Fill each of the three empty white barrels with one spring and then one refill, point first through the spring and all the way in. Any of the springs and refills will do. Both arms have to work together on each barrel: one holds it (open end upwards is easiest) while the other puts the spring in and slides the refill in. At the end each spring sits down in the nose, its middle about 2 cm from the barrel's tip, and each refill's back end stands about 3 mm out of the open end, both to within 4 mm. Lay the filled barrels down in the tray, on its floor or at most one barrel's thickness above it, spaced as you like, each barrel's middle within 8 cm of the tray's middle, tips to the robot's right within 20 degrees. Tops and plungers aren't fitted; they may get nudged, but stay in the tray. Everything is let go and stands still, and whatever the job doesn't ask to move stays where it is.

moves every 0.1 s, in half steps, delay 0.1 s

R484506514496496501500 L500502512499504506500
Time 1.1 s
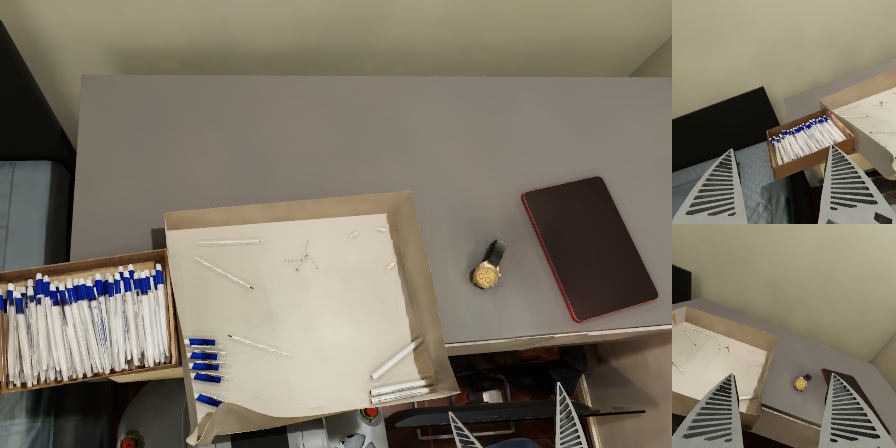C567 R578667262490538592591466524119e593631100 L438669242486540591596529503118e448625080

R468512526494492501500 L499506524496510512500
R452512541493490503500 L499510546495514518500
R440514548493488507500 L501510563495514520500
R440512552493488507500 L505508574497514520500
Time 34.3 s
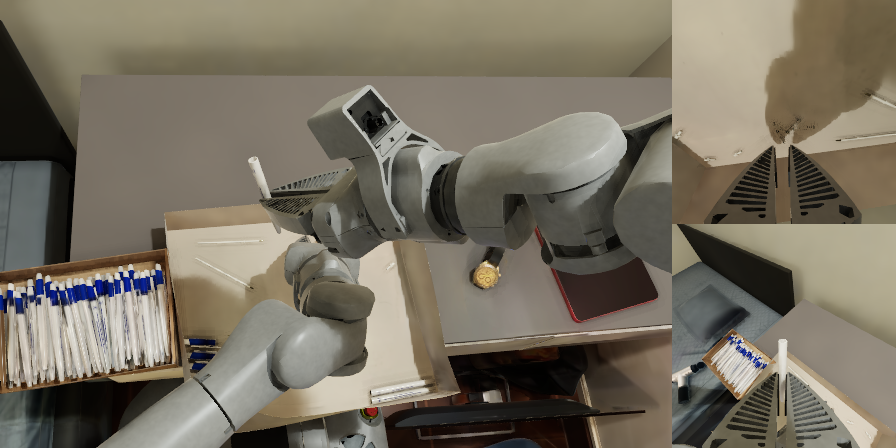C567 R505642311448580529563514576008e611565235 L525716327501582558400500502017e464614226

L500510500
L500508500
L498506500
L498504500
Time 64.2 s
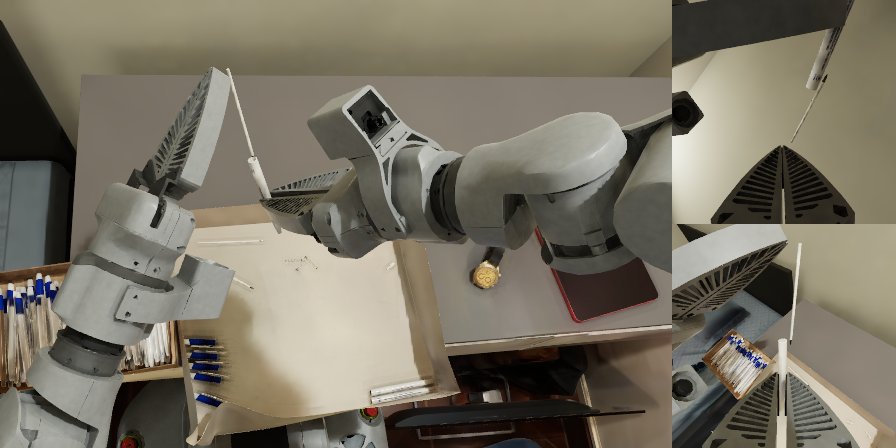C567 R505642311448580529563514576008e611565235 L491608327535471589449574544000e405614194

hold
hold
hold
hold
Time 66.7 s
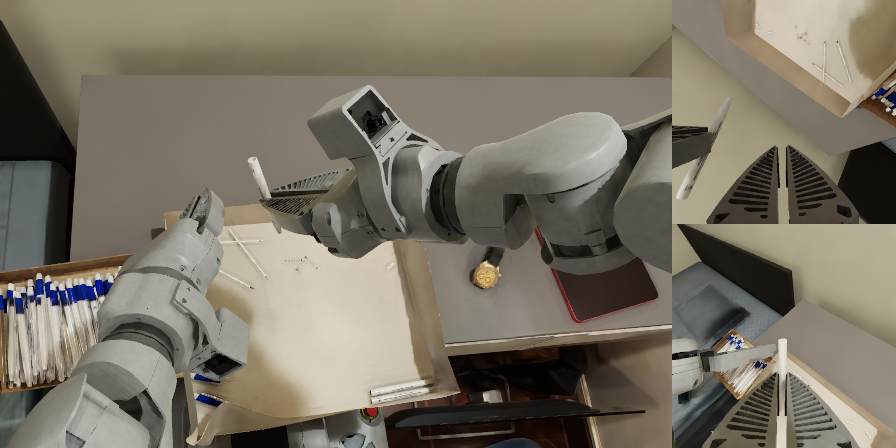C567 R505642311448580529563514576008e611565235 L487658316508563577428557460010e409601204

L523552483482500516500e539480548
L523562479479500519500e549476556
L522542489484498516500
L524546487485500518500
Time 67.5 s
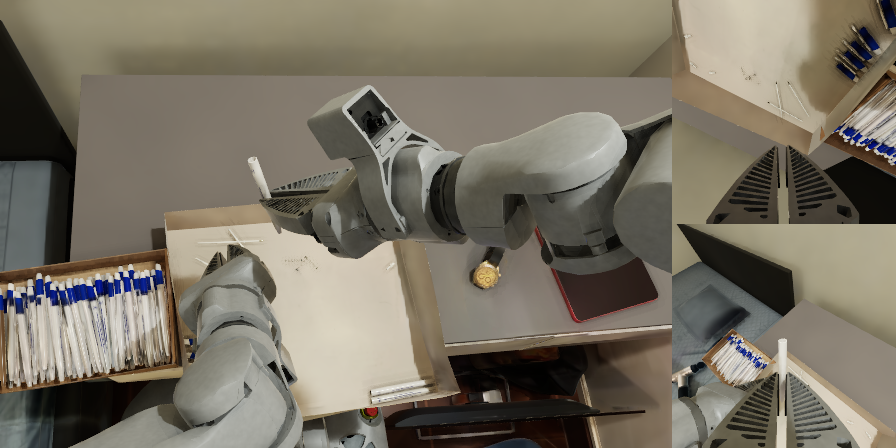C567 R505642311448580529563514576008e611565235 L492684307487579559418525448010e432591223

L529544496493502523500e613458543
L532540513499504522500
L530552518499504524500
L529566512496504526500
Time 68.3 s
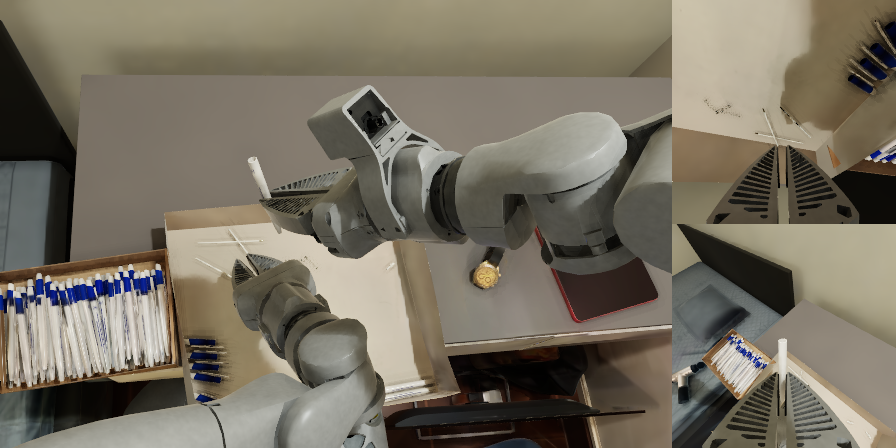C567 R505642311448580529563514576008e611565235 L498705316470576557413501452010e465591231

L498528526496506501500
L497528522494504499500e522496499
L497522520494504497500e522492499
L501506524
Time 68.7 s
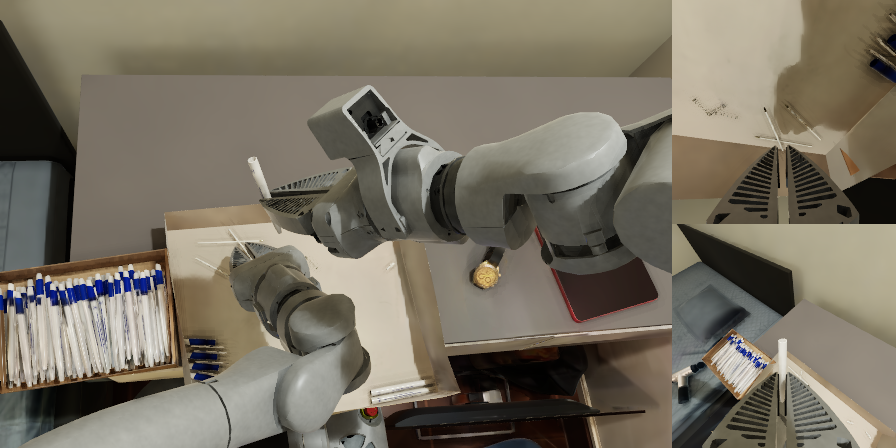C567 R505642311448580529563514576008e611565235 L497710321472579555411500454010e468592231

L499506520
L498510512498502500500
L502512502
L502512502
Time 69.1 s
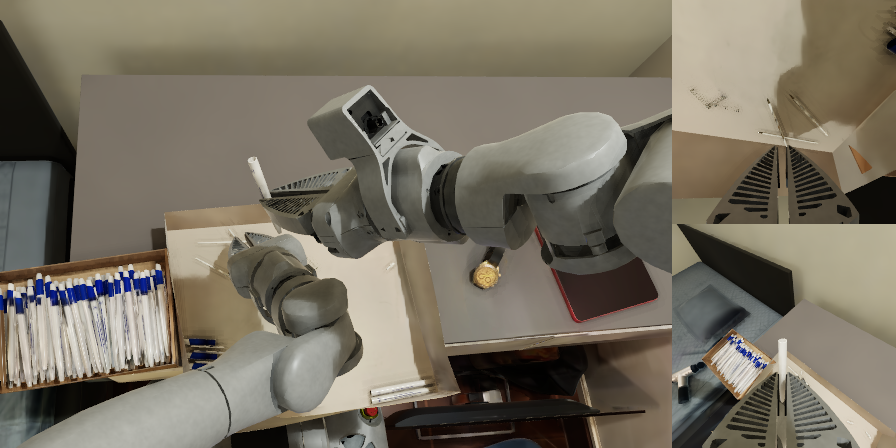C567 R505642311448580529563514576008e611565235 L496711324472579555411501455010e470592231

L504514501
L502514500496502499500e516498498
L502514500e518498499
L505502507
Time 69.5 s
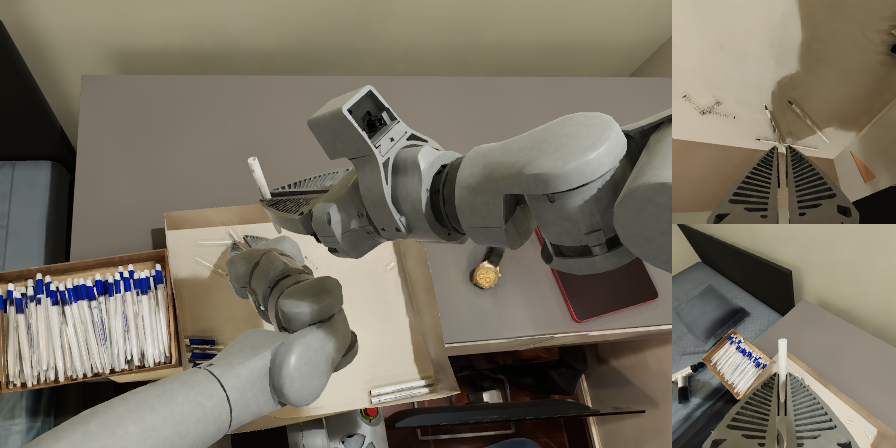C567 R505642311448580529563514576008e611565235 L496714325473580554411500455010e472593230

L504502503
L502504498
L503504496
L503504496
L502504498
L504502499
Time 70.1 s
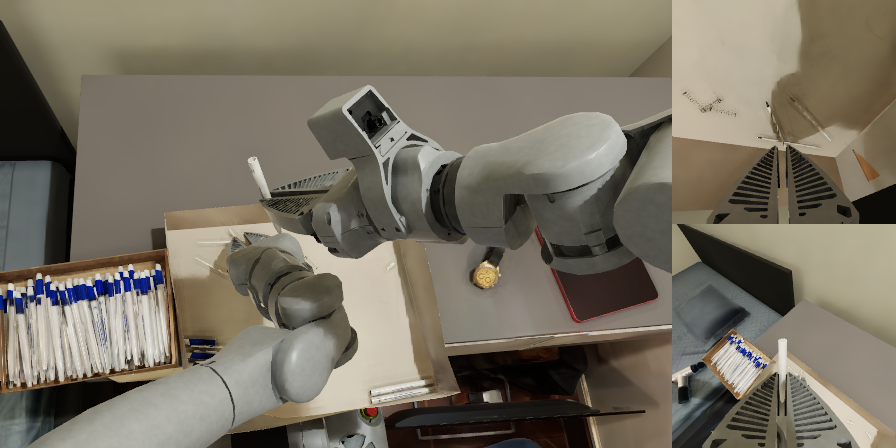C567 R505642311448580529563514576008e611565235 L496714325473580554411500455010e473593230

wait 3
L500504500
L500508500
L500512500
L502512500
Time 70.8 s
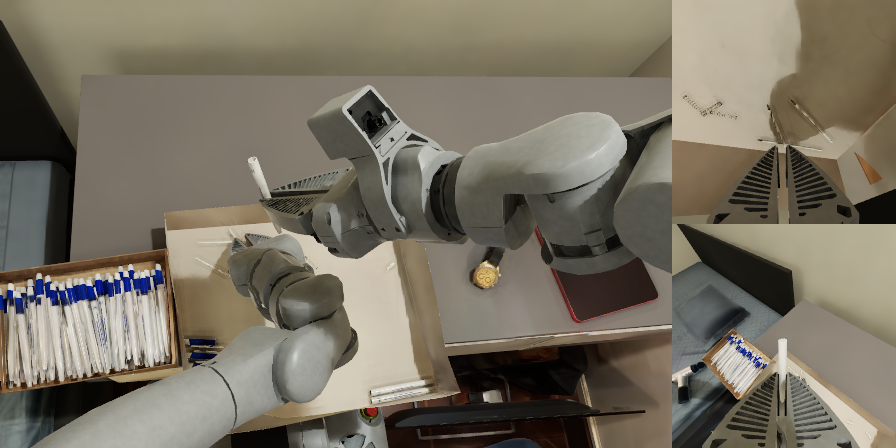C567 R505642311448580529563514576008e611565235 L496715325473580554410500455010e473594230

L502510500
L500508500
L500504500
L500502502
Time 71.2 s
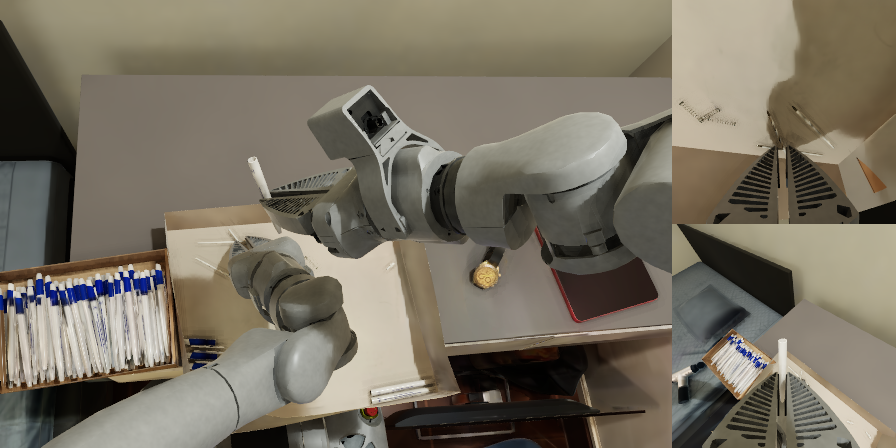C567 R505642311448580529563514576008e611565235 L497717325473580554411500455010e474595230

hold
L500502502
hold
hold
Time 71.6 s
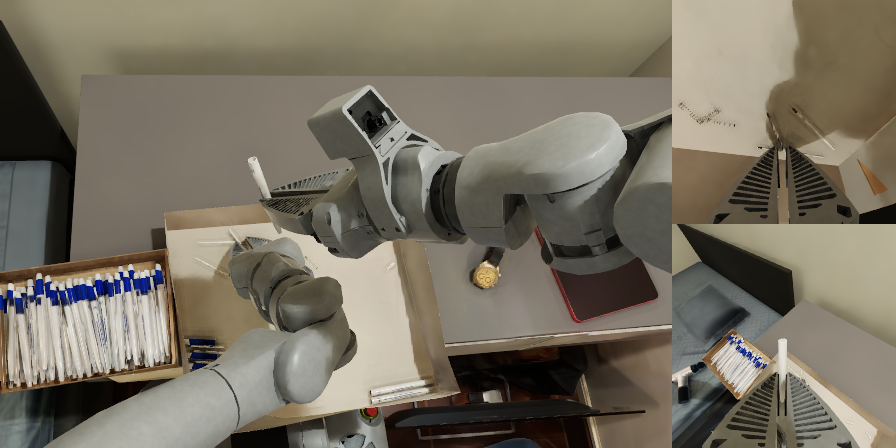C567 R505642311448580529563514576008e611565235 L497718325473580554411500455010e474595230

hold
L499500504
hold
L500502502
hold
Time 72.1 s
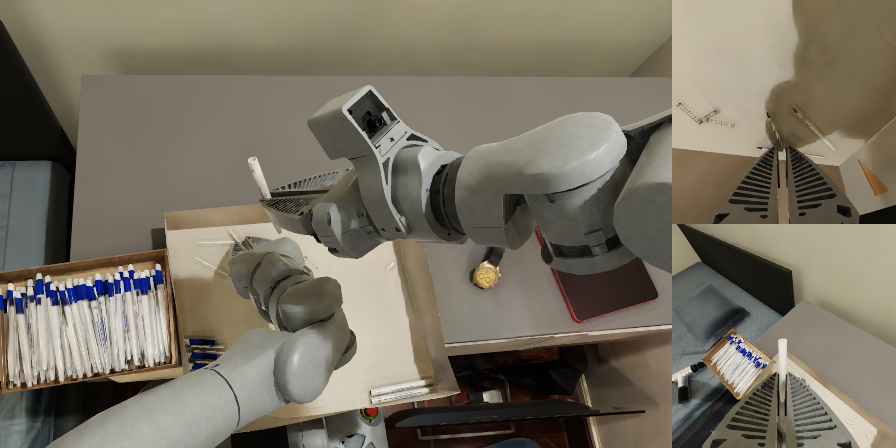C567 R505642311448580529563514576008e611565235 L496718325473580554411500455010e474595230

L500502500
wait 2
L500502500500500500495
L500502500500500500495
L500502500500500500495
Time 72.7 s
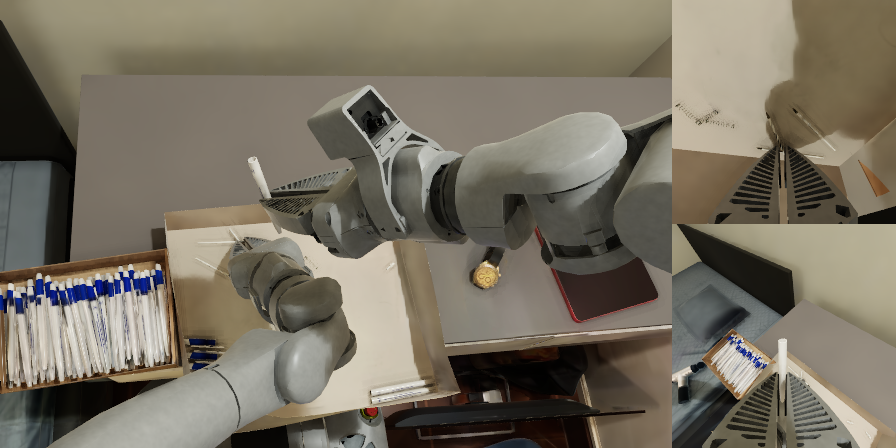C567 R505642311448580529563514576008e611565235 L496718325473580554411500455002e474596230

L500502500
hold
Le508496499
L500502500500500500508e508496499
L500500500
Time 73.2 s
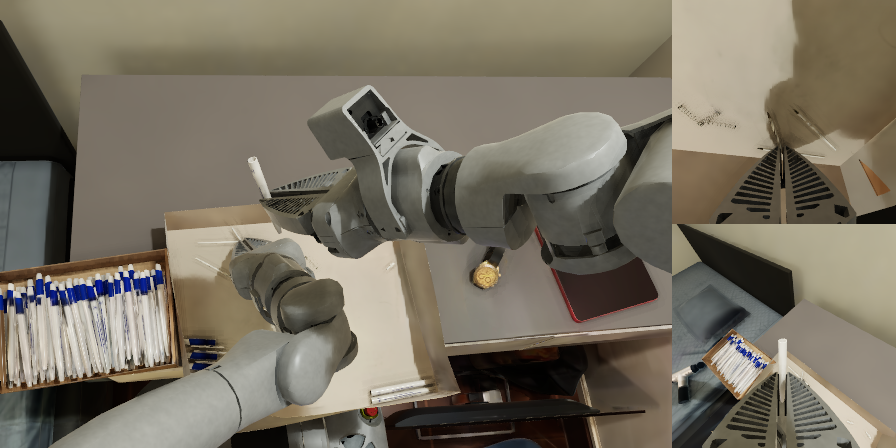C567 R505642311448580529563514576008e611565235 L497718325473580554410500456002e474596230

L500500500
L496492499
L500490500
L497490504
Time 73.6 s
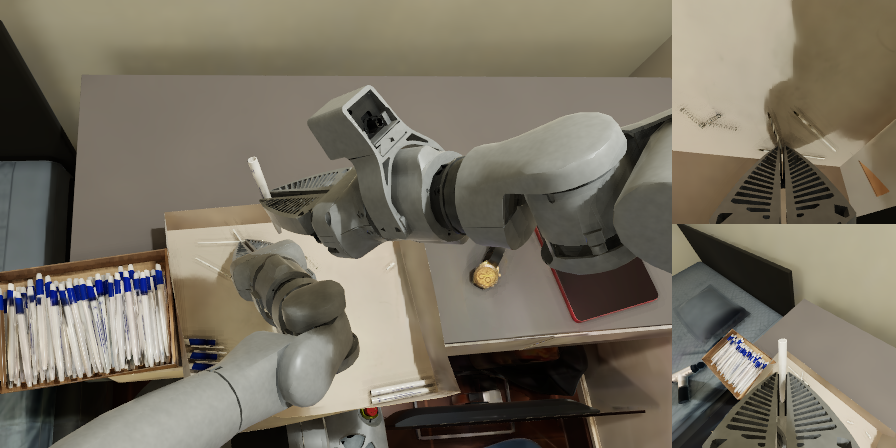C567 R505642311448580529563514576008e611565235 L498717324473580554410500456002e474595230

L495494503
L495494503
L495490503
L495484503
L502476500502498498500
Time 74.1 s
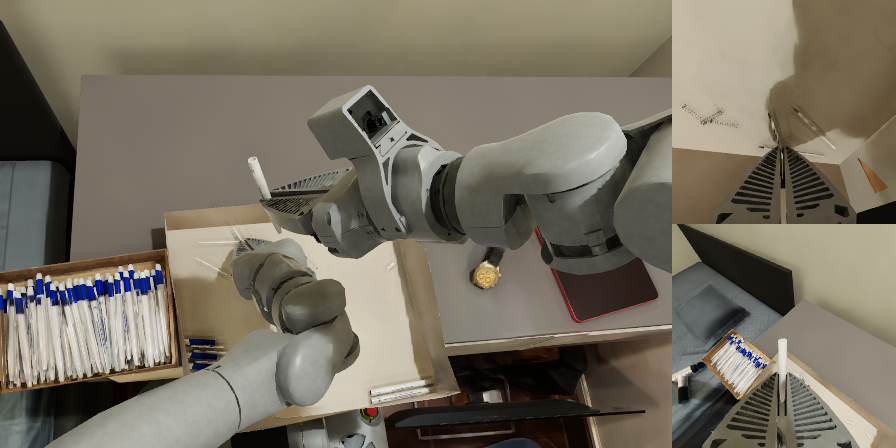C567 R505642311448580529563514576008e611565235 L497716324473580554410500456002e473594230

L506470499505498495500
L517464496510492489500
L523460497512488486500
L527462494512486484500
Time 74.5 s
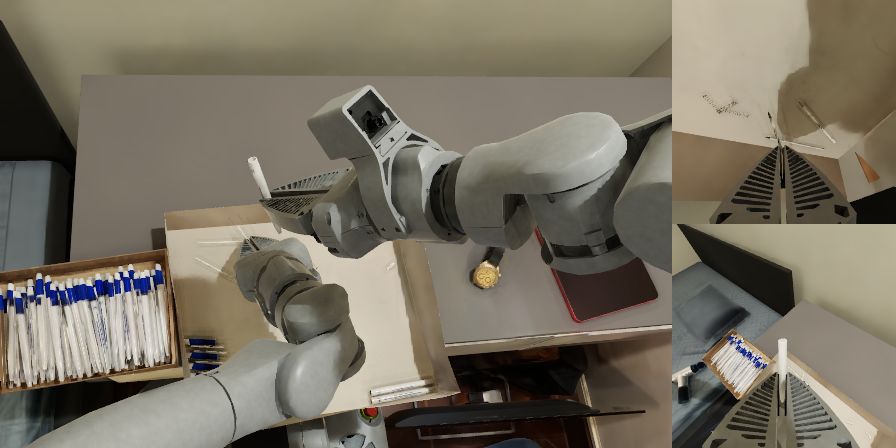C567 R505642311448580529563514576008e611565235 L501710323476578557412508453002e470591231

L525466494511484483500
L525472494511484483500
L525478492511484483500
L526484488509486483500e502494500
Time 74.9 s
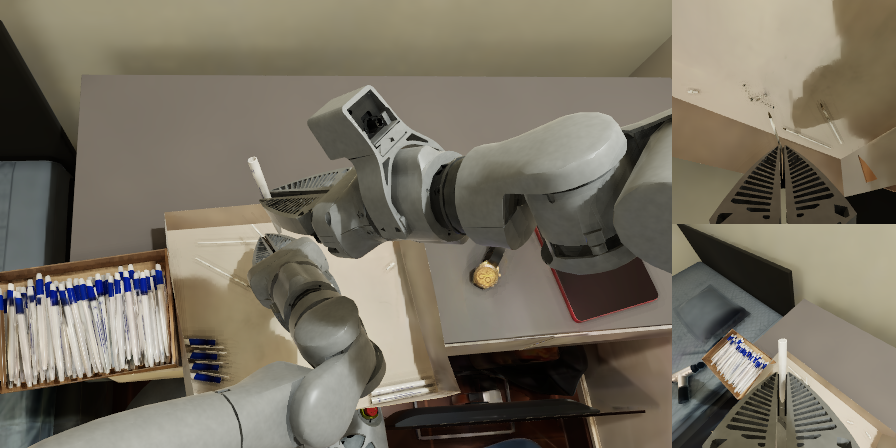C567 R505642311448580529563514576008e611565235 L507704322479576561419522445002e469590231

L526484488507486481500e502494500
L525480492507486481500
L525482492507486481500
L520492489505486480500
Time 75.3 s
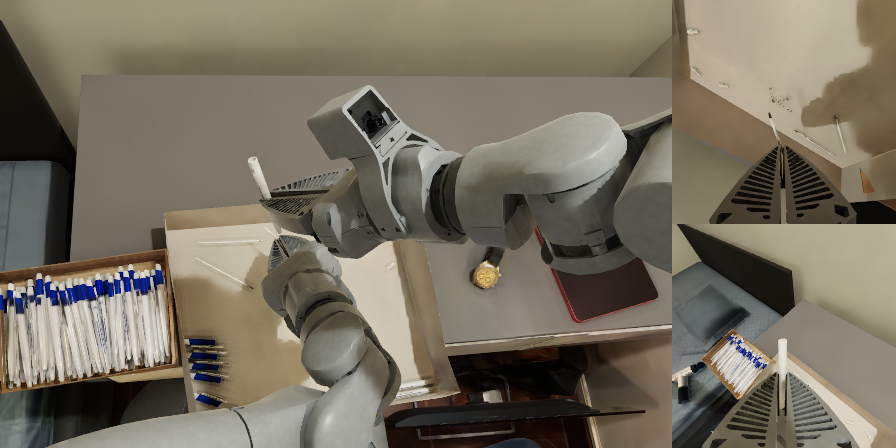C567 R505642311448580529563514576008e611565235 L512700320483575564428535439002e468590231

L518494486505486480500
L514496488505486479500
L512496490505488479500
L505500491503488478500
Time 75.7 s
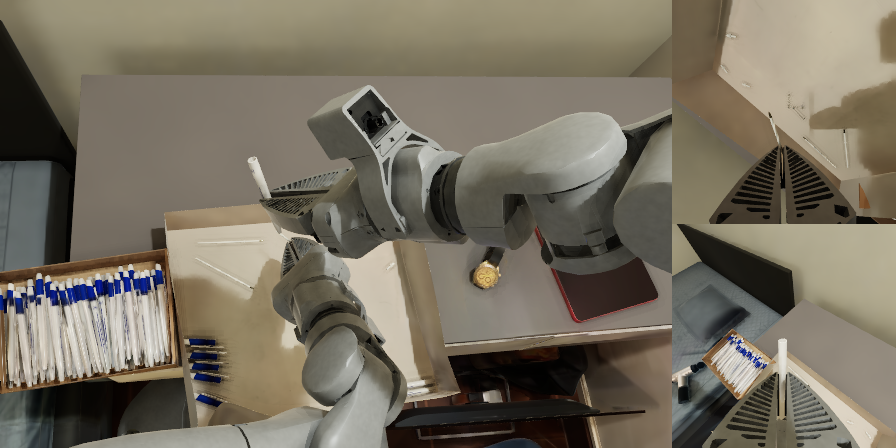C567 R505642311448580529563514576008e611565235 L516698319489575566440547436002e465593231

L503500492503488478500
L495502491503490478500
L491502493503492478500
L482500495503494476500
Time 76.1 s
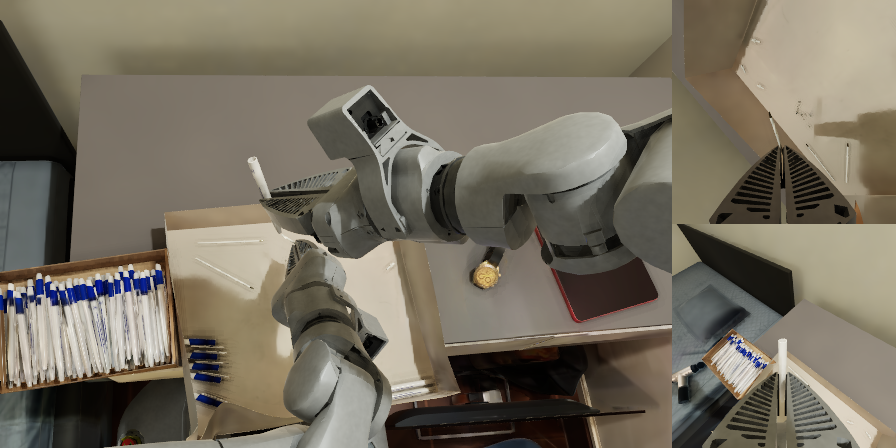C567 R505642311448580529563514576008e611565235 L518697318496574568452558434002e456598230

L476500499503496476500
L462500500505498479500
L457498502507502479500
L447490504509506481500e394532452
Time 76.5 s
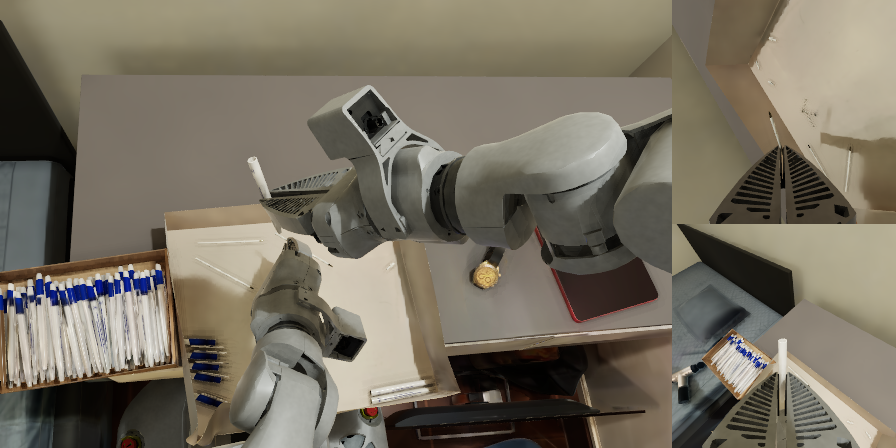C567 R505642311448580529563514576008e611565235 L513695319508570571462568438002e441603225

L440484507512508484500
L437482505514508488500
L438476507516508490500
L442466510519510495500
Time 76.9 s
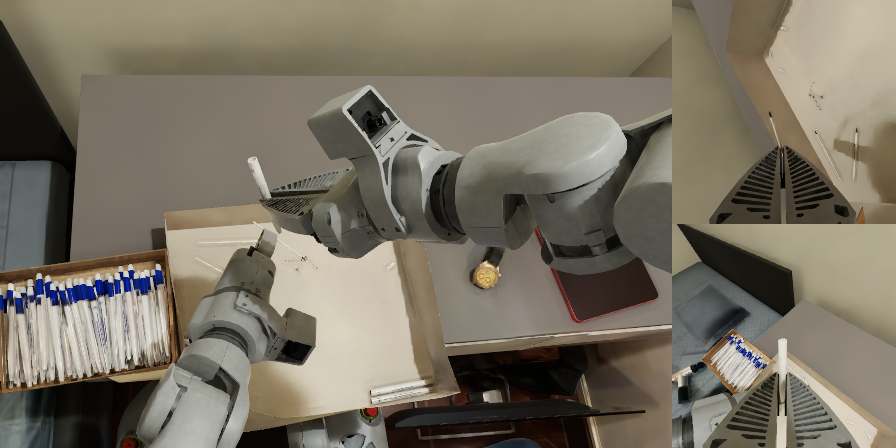C567 R505642311448580529563514576008e611565235 L504690321520560577465578448002e423606216

L446464508521510497500
L452462507520508499500
L457464506520508501500
L463462505520508501500
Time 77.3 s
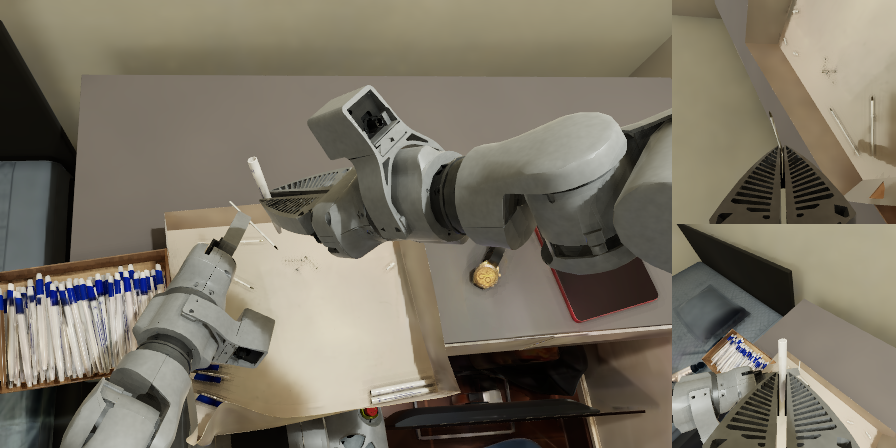C567 R505642311448580529563514576008e611565235 L495681323526547584463586463002e412605207

L465460503520508501500
L469460504520508503500
L471462504521506505500
L477460503521506505500e482508471
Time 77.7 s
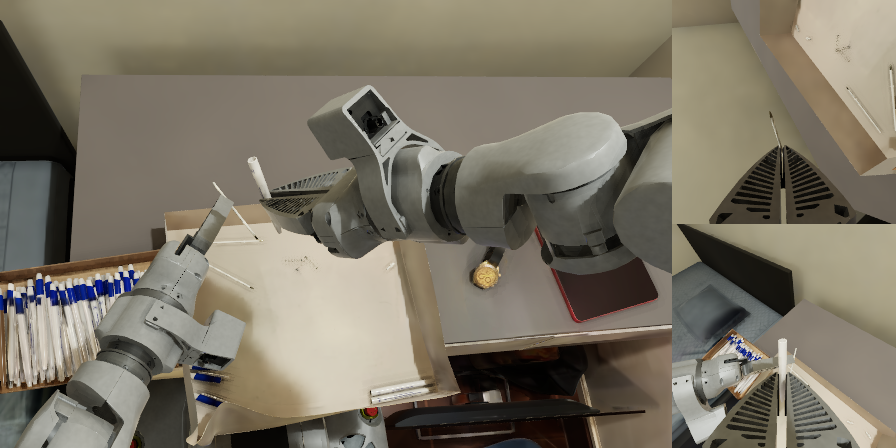C567 R505642311448580529563514576008e611565235 L490671325530534589460589480002e407604201

L480460501522506503500
L480464499520506503500
L480462501521504505500
L481460503521504505500
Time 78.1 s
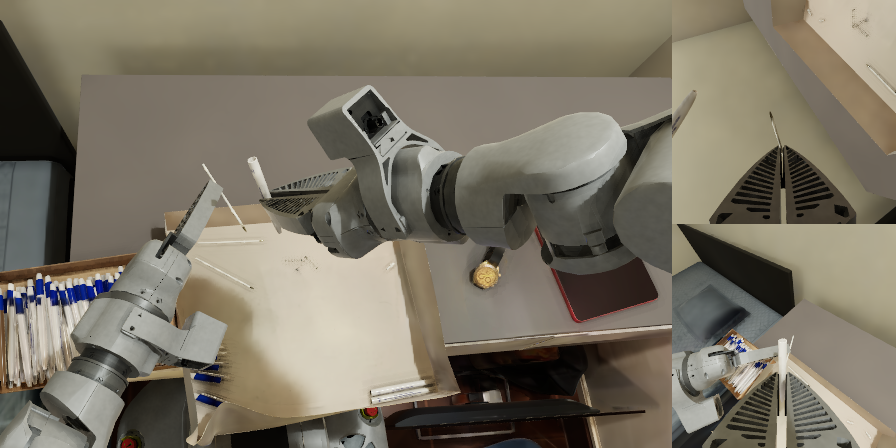C567 R505642311448580529563514576008e611565235 L487661325534520592457590496002e404605197

L481462503521504505500
L484462502521504505500
L488464500521502507500
L488462502521502507500
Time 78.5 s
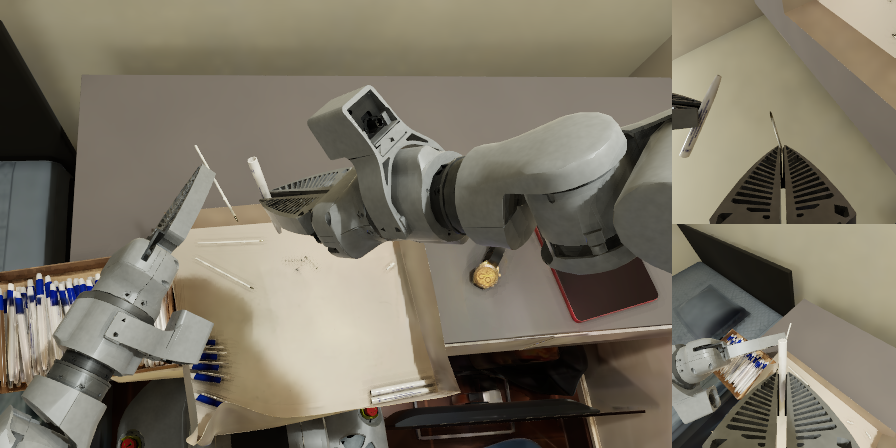C567 R505642311448580529563514576008e611565235 L485653326537507593454588512002e403605195

L488460502521502505500
L490460503521502505500
L492462503523502507500
L496460501523504507500
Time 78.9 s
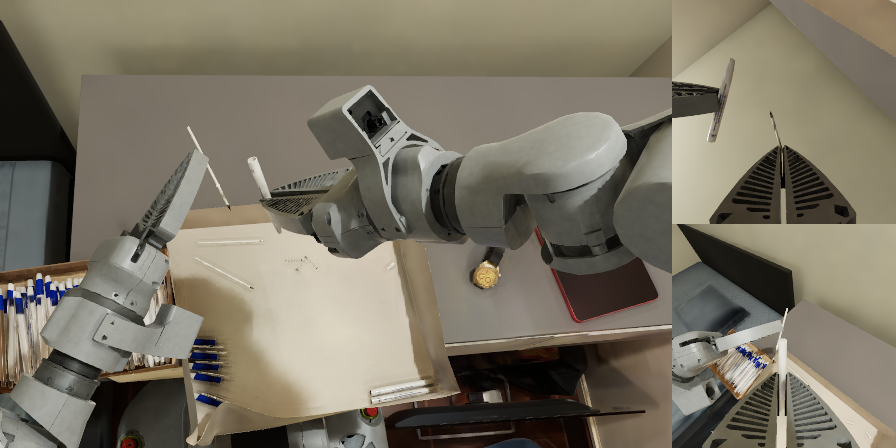C567 R505642311448580529563514576008e611565235 L484643326539493592450583527002e403606195

L498462500521504505500e505518497
L498460500521502505500e504520499
L502470498521502505500
L504462501523502505500
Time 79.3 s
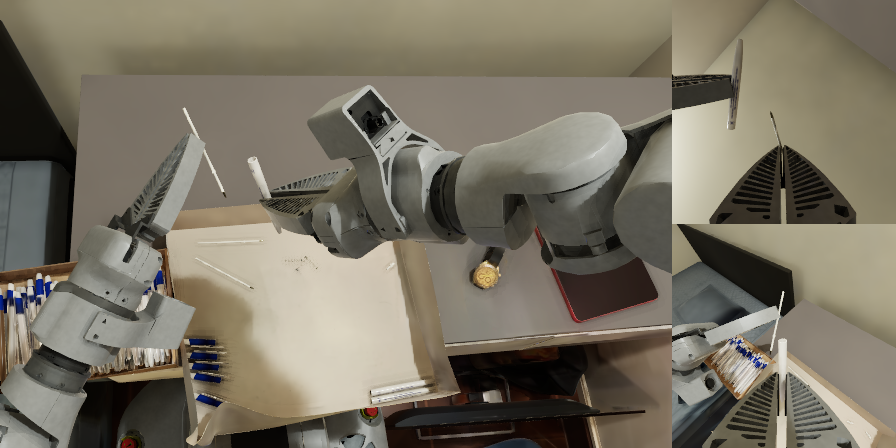C567 R505642311448580529563514576008e611565235 L484635326542480589448575541002e404609195

L504456501523502507500
L504456501523502507500
L504454501523502505500
L506456501523500505500
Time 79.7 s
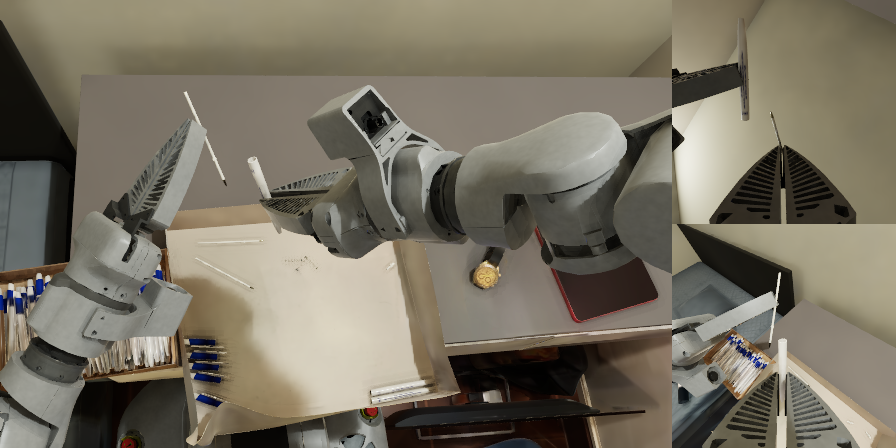C567 R505642311448580529563514576008e611565235 L485626326545468584445565553002e407611198

L508458501523500505500
L510458499523502505500
L510458499523502505500
L512460500523500505500
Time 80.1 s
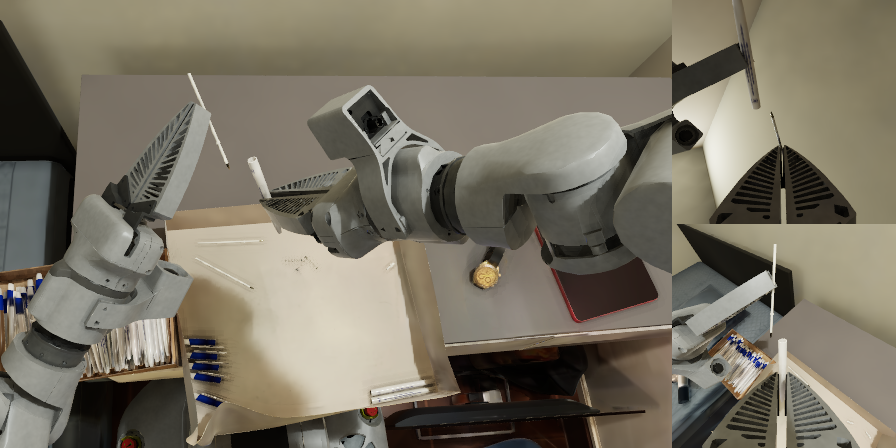C567 R505642311448580529563514576008e611565235 L487618326547457577444553564002e410613201

L516462498523500505500
L516470498520502505500
L516476498518500505500
L514488500512500502500e519520509
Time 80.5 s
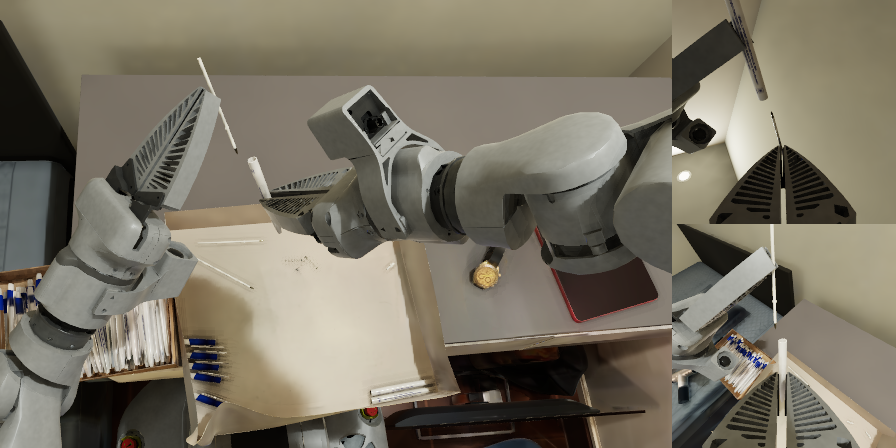C567 R505642311448580529563514576008e611565235 L490612325549449570442541570002e414616204

L512494500508500499500e516518504
L508508499
L504502499
hold
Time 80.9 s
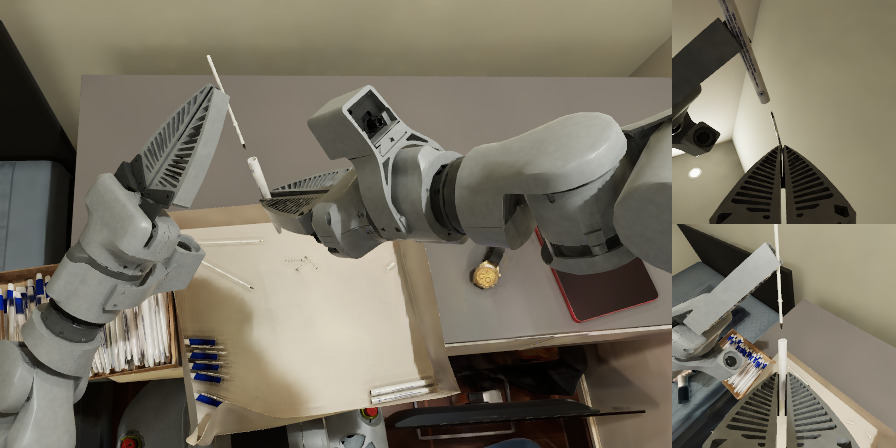C567 R505642311448580529563514576008e611565235 L491612325549446569442539572002e416617205

hold
L506504503492504501500
L509508505484506500500
L506510503488504500500
L500510498
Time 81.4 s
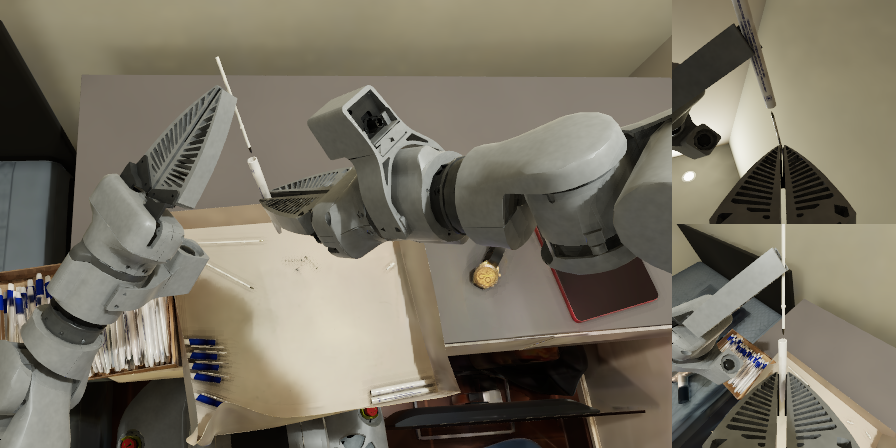C567 R505642311448580529563514576008e611565235 L493612325551450570444543571002e415616205

L501516496
L501518494
L505522493
L507524491
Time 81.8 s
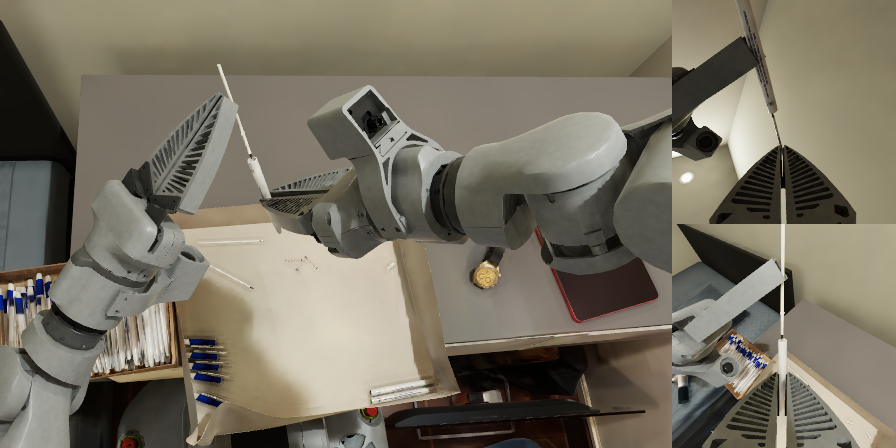C567 R505642311448580529563514576008e611565235 L493615324551451570444543571002e415617204

L512534486
L515540480
L517544478
L515542480
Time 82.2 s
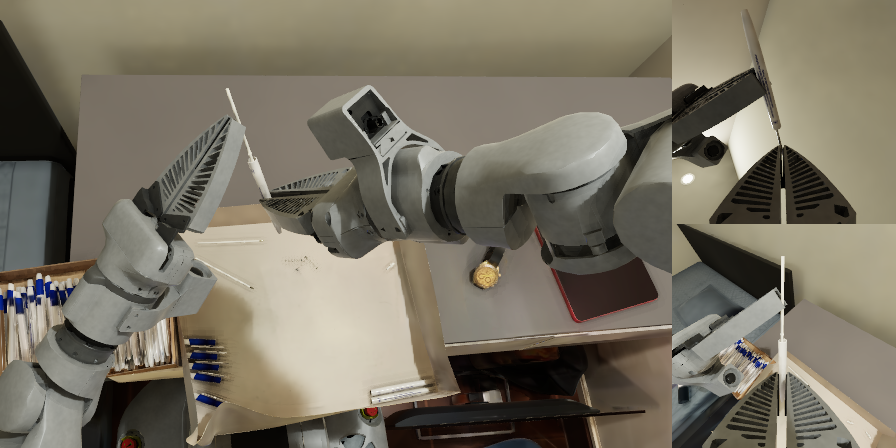C567 R505642311448580529563514576008e611565235 L496621321551451571444543571002e416620204

L510528487
L507516493
L505512495
L505510495498500500514
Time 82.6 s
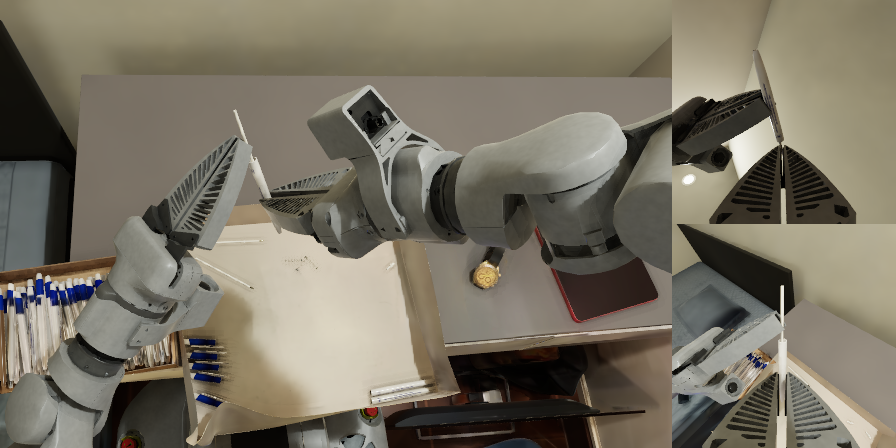C567 R505642311448580529563514576008e611565235 L497625319551451571444543571002e418623204

L503508496498500500507
hold
L498504500
hold
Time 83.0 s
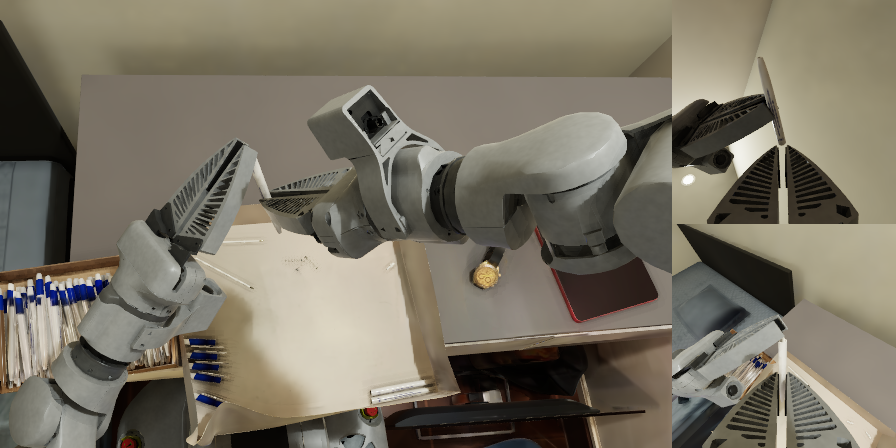C567 R505642311448580529563514576008e611565235 L498625319551451571444544570008e418623203

hold
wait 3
L494496497
L489492494
L476482486
